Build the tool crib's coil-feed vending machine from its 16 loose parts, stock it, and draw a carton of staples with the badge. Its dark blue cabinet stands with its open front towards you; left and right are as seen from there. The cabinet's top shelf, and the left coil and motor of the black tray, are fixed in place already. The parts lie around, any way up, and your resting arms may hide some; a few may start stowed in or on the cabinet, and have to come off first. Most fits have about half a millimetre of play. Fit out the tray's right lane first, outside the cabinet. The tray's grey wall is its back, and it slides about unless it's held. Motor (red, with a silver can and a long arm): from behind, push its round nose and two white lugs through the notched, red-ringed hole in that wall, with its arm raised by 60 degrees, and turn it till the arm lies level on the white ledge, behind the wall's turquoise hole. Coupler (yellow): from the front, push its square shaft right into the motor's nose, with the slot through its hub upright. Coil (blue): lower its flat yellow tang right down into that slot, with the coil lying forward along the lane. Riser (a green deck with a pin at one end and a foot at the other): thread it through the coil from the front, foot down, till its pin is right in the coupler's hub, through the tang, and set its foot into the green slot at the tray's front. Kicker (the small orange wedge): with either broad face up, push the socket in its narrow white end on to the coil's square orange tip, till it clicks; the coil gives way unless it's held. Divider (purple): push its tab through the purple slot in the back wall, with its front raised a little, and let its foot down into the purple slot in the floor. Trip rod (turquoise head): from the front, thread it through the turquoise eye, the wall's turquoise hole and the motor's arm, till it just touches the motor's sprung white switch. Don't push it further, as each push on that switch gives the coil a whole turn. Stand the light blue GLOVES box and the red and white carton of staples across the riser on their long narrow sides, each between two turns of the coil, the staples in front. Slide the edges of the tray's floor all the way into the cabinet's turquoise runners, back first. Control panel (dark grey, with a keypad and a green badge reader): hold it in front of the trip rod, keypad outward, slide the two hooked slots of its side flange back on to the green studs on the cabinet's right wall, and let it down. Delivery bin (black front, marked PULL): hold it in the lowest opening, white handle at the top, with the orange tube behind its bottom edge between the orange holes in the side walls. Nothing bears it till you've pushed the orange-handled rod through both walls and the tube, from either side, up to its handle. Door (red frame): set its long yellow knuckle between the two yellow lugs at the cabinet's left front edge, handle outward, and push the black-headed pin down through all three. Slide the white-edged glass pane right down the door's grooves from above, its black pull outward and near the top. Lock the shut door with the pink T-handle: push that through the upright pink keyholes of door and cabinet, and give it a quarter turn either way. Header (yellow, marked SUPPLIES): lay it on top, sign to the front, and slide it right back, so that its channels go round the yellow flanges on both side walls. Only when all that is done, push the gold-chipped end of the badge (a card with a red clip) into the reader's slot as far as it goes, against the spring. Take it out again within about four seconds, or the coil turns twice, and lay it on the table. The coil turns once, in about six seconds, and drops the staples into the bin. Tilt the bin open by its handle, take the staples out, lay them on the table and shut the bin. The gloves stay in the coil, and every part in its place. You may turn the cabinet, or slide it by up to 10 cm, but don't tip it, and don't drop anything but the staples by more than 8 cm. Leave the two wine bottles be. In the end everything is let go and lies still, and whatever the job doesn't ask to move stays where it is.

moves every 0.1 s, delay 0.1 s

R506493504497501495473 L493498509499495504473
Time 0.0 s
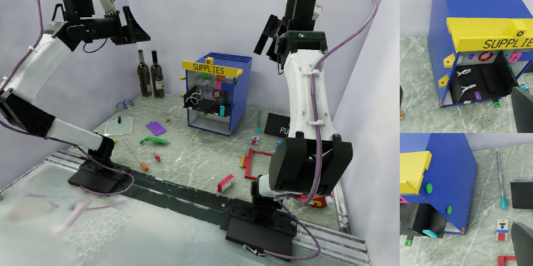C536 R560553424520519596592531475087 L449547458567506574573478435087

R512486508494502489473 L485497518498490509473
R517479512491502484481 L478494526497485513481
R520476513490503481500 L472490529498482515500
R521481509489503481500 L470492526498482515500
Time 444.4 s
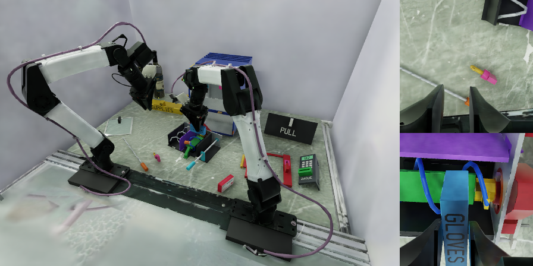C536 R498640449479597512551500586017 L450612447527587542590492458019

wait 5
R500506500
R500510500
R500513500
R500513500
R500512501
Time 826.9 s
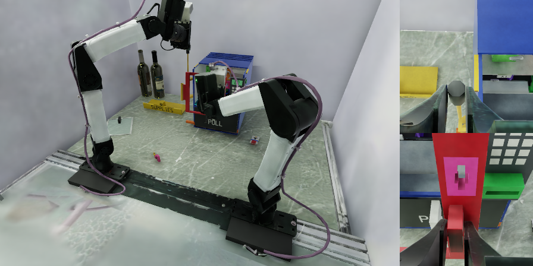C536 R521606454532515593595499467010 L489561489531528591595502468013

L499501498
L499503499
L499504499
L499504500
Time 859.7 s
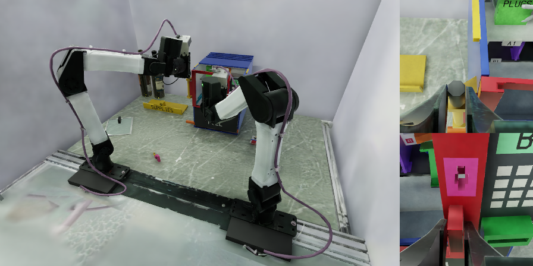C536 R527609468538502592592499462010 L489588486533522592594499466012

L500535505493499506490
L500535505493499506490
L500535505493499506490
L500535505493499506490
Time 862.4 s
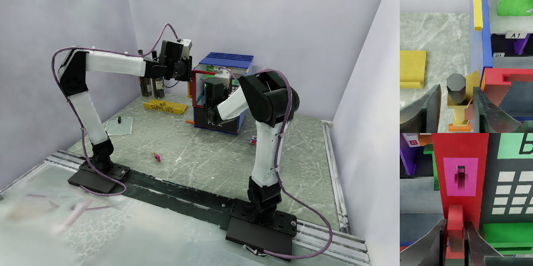C536 R528609470534501594594501466010 L489592486533523591594501466024

R501500505499496500491 L500498501
R501500505499497500491 L500498501
R502500504499497500491 L500498501
R502500504499497500491 L500498502
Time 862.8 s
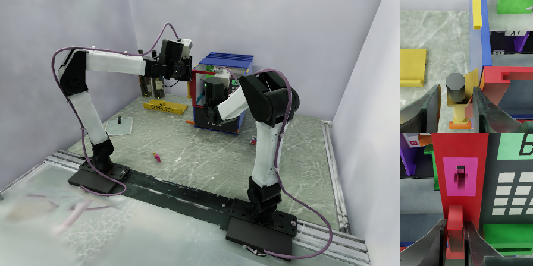C536 R528609470534501594594501466010 L489592486533525591594501465024

R502500504499497500491 L500498501
R502500504499497500491 L500498501
R502500504499497500491 L500498501
R502500504 L500498501
R502500504 L500498501
R502500504 L500498501
R502500504
R502500504
R502500504
R501500504
R501500504
R501500503500498500514
R500500501500499500512
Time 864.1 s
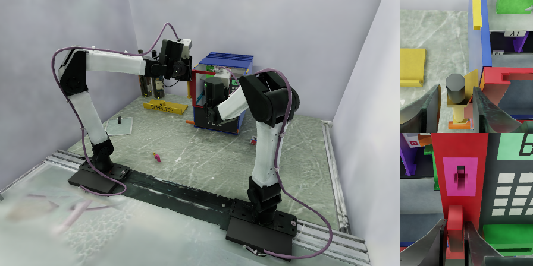C536 R528609470534501594594501466010 L489592486534525591594500465024

R501500501500499500511
R496504499497498497500
R494505499496498497500
R494505499496497497500
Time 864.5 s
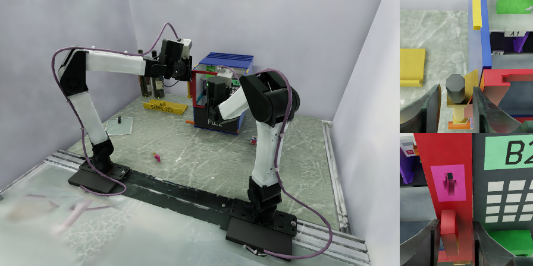C536 R530608471535500594593505465021 L489592487533525591594500465024

R494505499496497497500
R494505499496497496500
R494505499496498496500
R495505499496498497500
R496505499497498497500
R497504500497498497500
R497501500498498498500
R497501500
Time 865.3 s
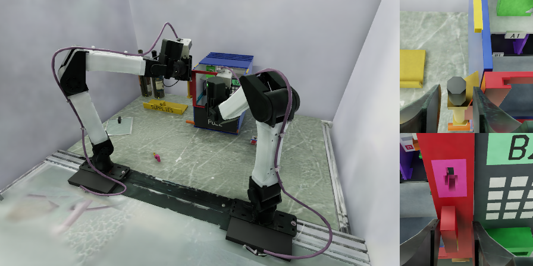C536 R529609470535501594594502465021 L489592487533524591594500466024

R498499500
R498497500
R499496500
R499496500
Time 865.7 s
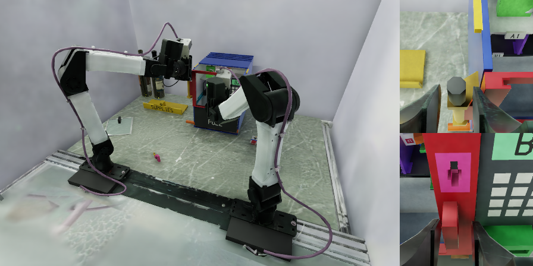C536 R529610470534503594594500466021 L489592487533524591594500466024

R499496500
R499496500
R499496500
R499497500
R499498500
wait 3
R497497490 L497497491
R493495480 L494493483
R488498471500499500500 L490491475
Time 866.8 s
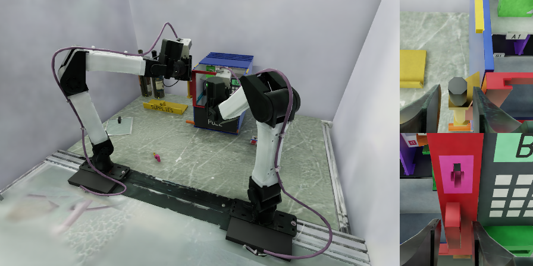C536 R528608470533501595595501467021 L489592487533524591594500466024

R488507465 L488487468
R485524467494496497500 L488490476
R479534471492492497500 L490496486
R481536476492491497500 L492504494
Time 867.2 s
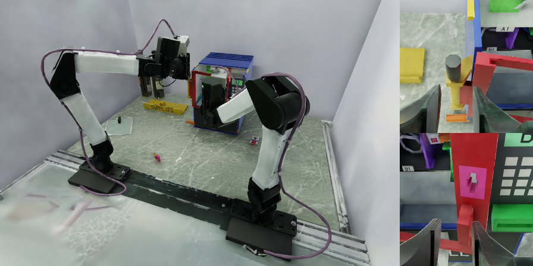C536 R521606461528500596596503472021 L487587479534521591594499465024

R477537477491489497500 L495509496498499502500
R472538477491487497500 L496508496
R467540475490485497500 L497505496
R463544474489482497520 L498499497
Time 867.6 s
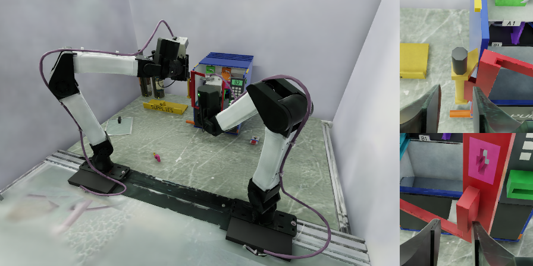C536 R515611454520503598598500480022 L486589479533523592594500466024

R460548473488480497520 L499496498
R461551473488480497514 L500496499
R466548473489483497500 L501497500
R469547473489484497500
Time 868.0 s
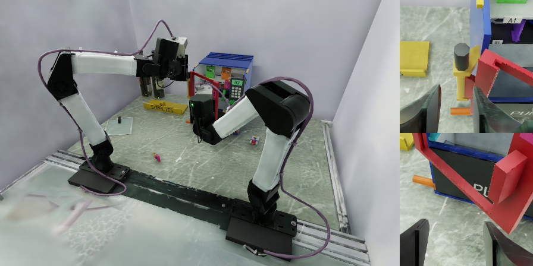C536 R503619446501509600600497499041 L485588478533523592594500466024

R470547473489485496500
R470549473489485496500
R471550473489485495500
R472550472489485495500
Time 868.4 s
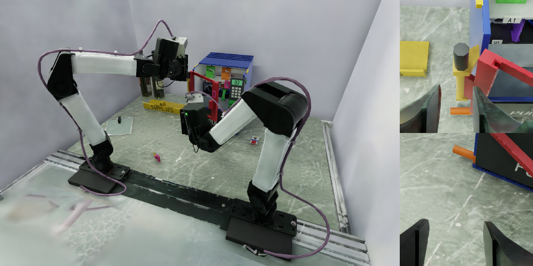C536 R491626439485515598599496516041 L485588478533523592594500466024

R472547472489485496500
R472545472490486497500
R472544472490486497500
R473545472490486497500
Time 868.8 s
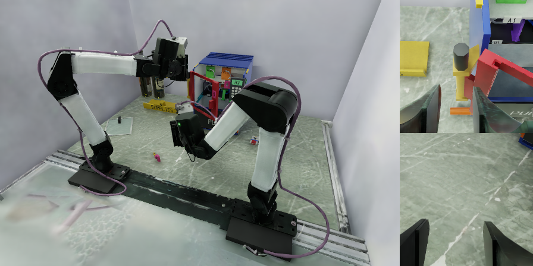C536 R481635431469523592594495533041 L485588478533523592594500466024

R473543472491486497500
R474539474492487498500
R482531481493490499500
R484526484494492500500
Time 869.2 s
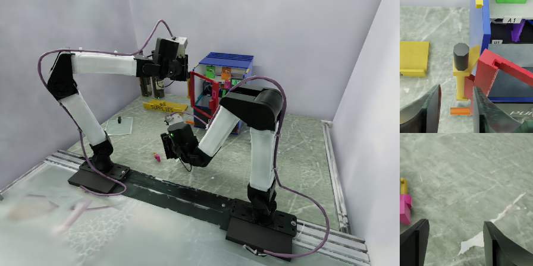C536 R471645423457531585588495547041 L485588478533523592594500466024

R487521488495494501500
R486521488495494501500
R487520489496494500500
R488516492496495501500
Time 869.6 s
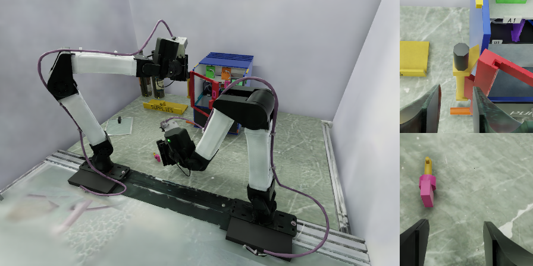C536 R467650419451535580584496554041 L485588478533523592594500466024

R489512494497497501500
R490511495497497501500
R490511495498498501500
R492513495497498501500
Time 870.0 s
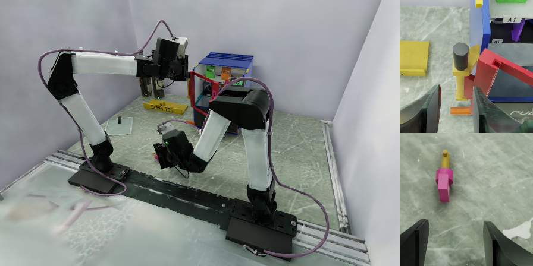C536 R464652417447537576581497558041 L485589478533524591594500466024

R493513495497498501500
R495510497
R496508499
R497507500
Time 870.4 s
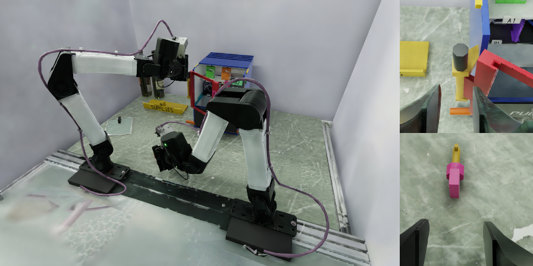C536 R463653415445538574580497560041 L485588478533523592594500466024

R498507500
R499508500
R499508500
R499507500
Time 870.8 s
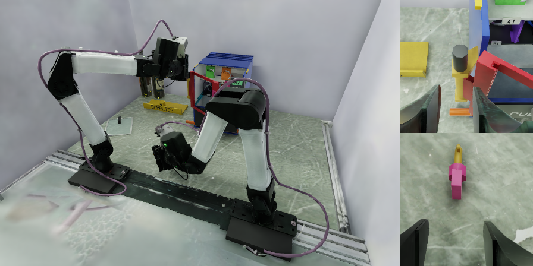C536 R462654415445538574580498560041 L485588478533523592594500466024

R499503500
hold
R499498501
hold
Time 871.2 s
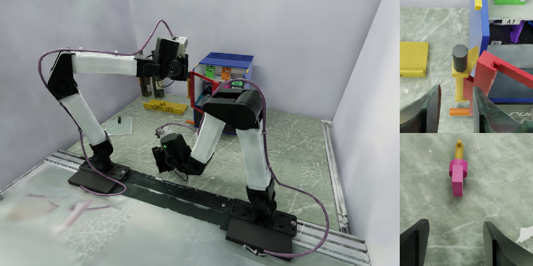C536 R462655415445539574580499560041 L485588478533523592594500466024

hold
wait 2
R496504507501501501500
R492507513502502502500
R489509517502503503500
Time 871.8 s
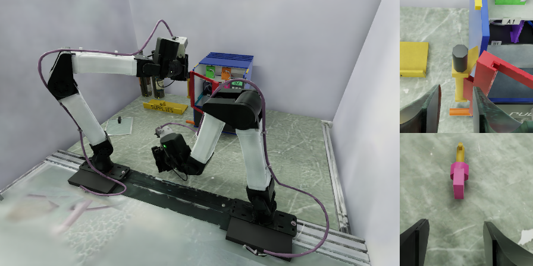C536 R461656416445538574580500560041 L485588478533523592594500466024

R494506514502503502500
R495501514501502502500
R497498514
R497500515
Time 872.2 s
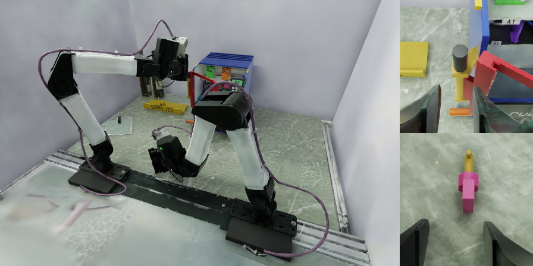C536 R457658418444536575580501560041 L485588478533523592594500466024

R500503512
R501505510
R501505510
R500505512
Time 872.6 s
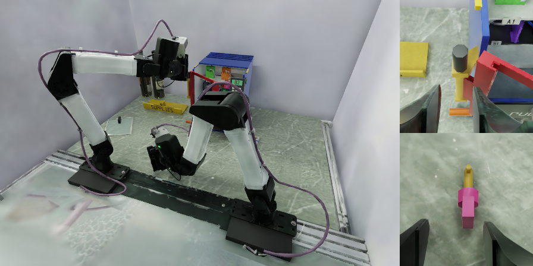C536 R455658420444535575581501559041 L485588478533523592594500466024

R500505513
R501504510
R503503508
R504502505
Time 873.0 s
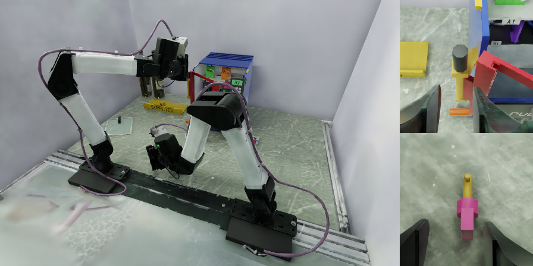C536 R454659422444535575581502559041 L485588478533523592594500466024

R505502505
R505502505
R505502505
R504502505
R503502503
R502502501
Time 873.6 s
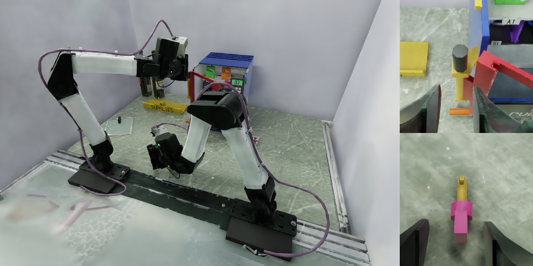C536 R455659424445536576581502558041 L486588478533523592594500466024

hold
hold
hold
R500500500501500500460
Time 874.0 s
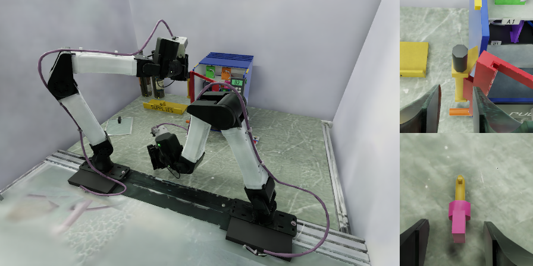C536 R455659424445536576581501558041 L486588478533523592594500466024

R500500499500500500460
R500501500500500500474
R501501499500500500493
R501501499500500500493
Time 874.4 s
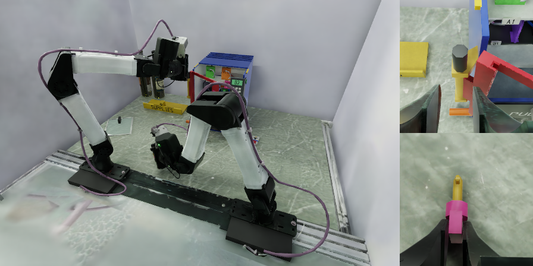C536 R455659424445535576581501559008 L486588478533523592594500466024

R501500499500500500493
hold
hold
hold
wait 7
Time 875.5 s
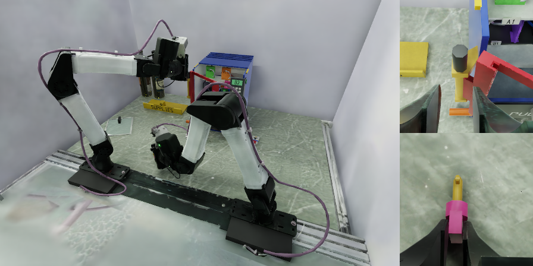C536 R455660424445535576581501559009 L486588478533523592594500466024

hold
R500488500 L502502497496501494500
R500476500 L505504495493502487500
R511467505501505500493 L507505494490503483500
R521460510501509500493 L507506492489503481500
R528466514501512500493 L503506493489503482500
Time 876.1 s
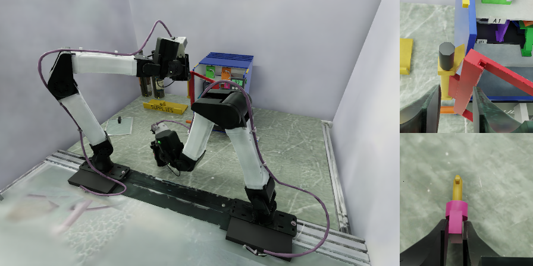C536 R456654424445534576581501558009 L488589477538524589593489464024

R538474516500515498493 L500507494490502483500
R542479517500516497493 L499508494490502484500
R544478516499517497493 L500510493489502484500
R543473517500518498493 L501510494489502483500
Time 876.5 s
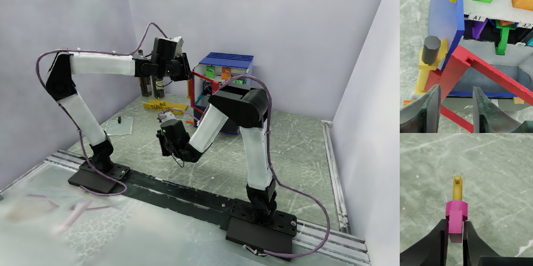C536 R464644428454532583587500549009 L490589476544525586588471463024

R543471517500518499493 L501509494489502482500
R544473516500518498493 L501508494490502482500
R544475516500518498493 L501506493490502482500
R544475515500518498493 L502505493490502482500
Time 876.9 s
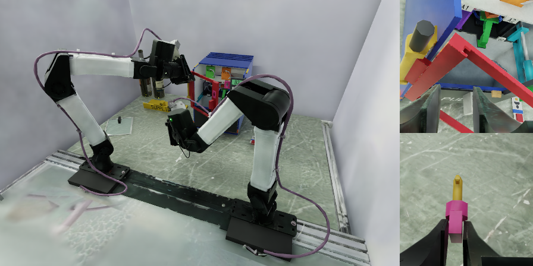C536 R475635434467530589594499535009 L492591474550527582582455465024

R543473516500518499493 L501505494490502482500
R542470516500518500493 L502505494490502482500
R541466517501519500493 L501505494490502482500
R539463518501518501493 L502504494490502481500
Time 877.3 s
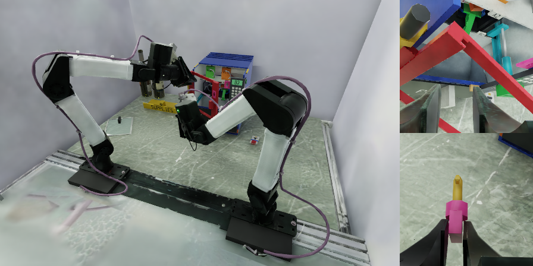C536 R488629438481530593598497521009 L493592473556526579574440468024

R539462518502518501493 L502503494491502481500
R540463517502518501493 L502502494491502481500
R540464516502518501493 L502502494491502481500
R540463515502518501493 L501502494491502481500
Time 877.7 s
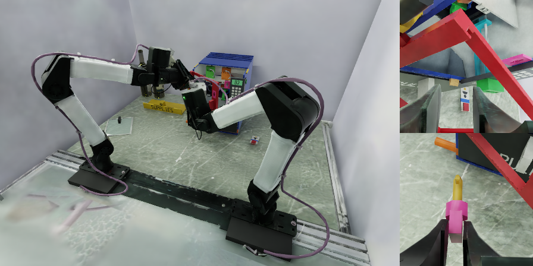C536 R499620444496528596600497505009 L495594471561524576563427472024

R541462515502518501493 L501501494491502481500
R540462515502518501493 L501501494491502481500
R540463514502518501493 L502500494490502479500
R539465513501517501493 L502500494490502479500
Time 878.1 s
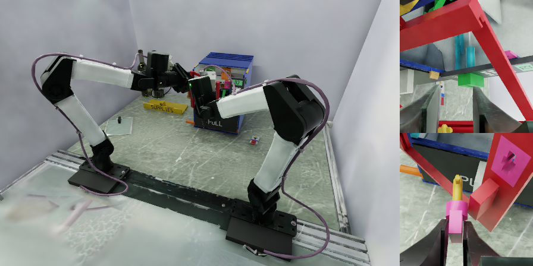C536 R509611449511526596599497490009 L497595470566520572550416478024

R533470509501514501493 L501500495491502481500
R529473508501512501493 L501500495491502482500
R524477506501511500493 L501501496492502484500
R522478506501510501493 L501504497492502485500
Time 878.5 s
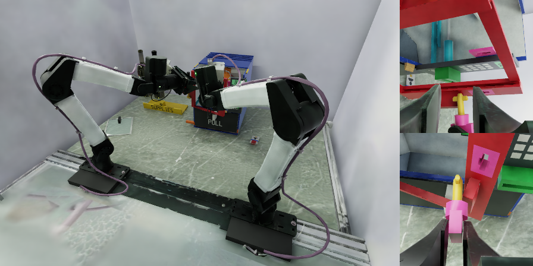C536 R518604453522525594597497478009 L498595468570514570534407484024

R519479506502509501493 L500506498492501488500
R516485504501507500493 L499508499494501491500
R512490505500505500493 L499509499494501492500
R508492507500504500493 L499511499494501492500
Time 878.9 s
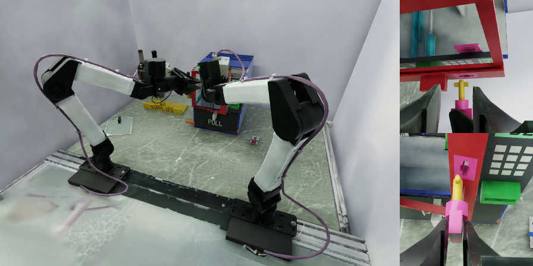C536 R522601455527524593596498472009 L500594467573510568523403489024

R507492509500503500493 L499512499494501492500
R506493511 L499513499494501492500
R505494511 L499511499494501492500
R504493511 L499509499494501493500
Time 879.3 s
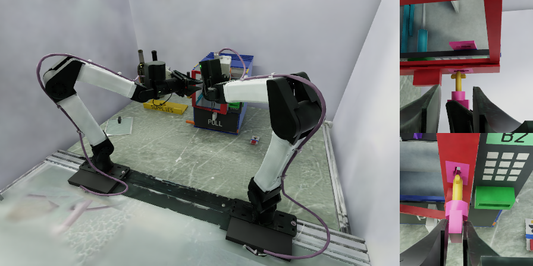C536 R525600457530524592595498470009 L501595467574507567515401493024

R501492508 L498508499496500495500
R499492506 L497509499497500497500
R498491505 L496510499
R499491505 L496512500
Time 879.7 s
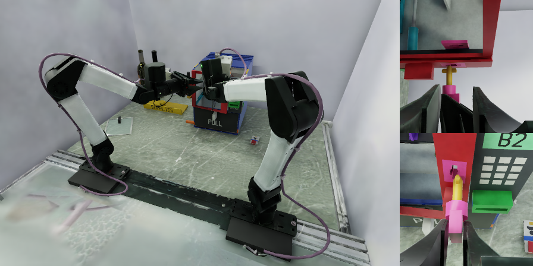C536 R525601458530525592595497469009 L501594467575504566509401495024

R499491505 L496513500
R499493503 L496513499
R500498501 L497512500
L498506501
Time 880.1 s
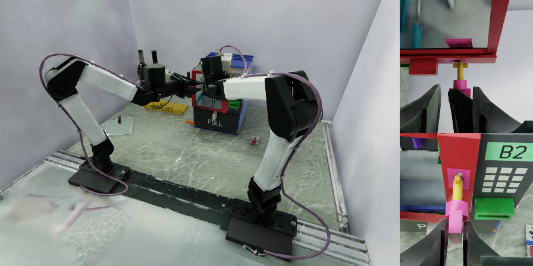C536 R525598459530523592595499469009 L501596466575505566510401497024

R500502499 L499501502
R500502499 L499500501
hold
hold
